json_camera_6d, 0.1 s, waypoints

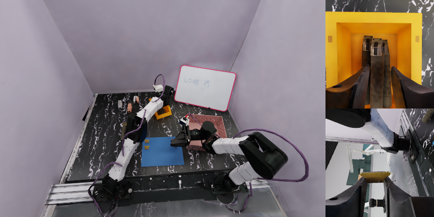R 55 178 690, -100 4 -3, 0 53 85, 25. L -19 -35 1019, -26 -10 96, 92 -33 22, 31. Camera 826, 1 -64 -76
{"right": {"position": [0.055, 0.178, 0.690], "rotation": [-0.045, -0.846, 0.532, -0.003, 0.532, 0.847], "gripper": 0.025}, "left": {"position": [-0.019, -0.035, 1.019], "rotation": [-0.293, -0.940, -0.178, 0.919, -0.328, 0.219], "gripper": 0.031}}

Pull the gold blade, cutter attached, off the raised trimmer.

{"right": {"position": [0.051, 0.174, 0.692], "rotation": [-0.047, -0.852, 0.521, -0.009, 0.522, 0.853], "gripper": 0.000}, "left": {"position": [-0.020, -0.029, 1.027], "rotation": [-0.288, -0.944, -0.162, 0.919, -0.320, 0.230], "gripper": 0.028}}
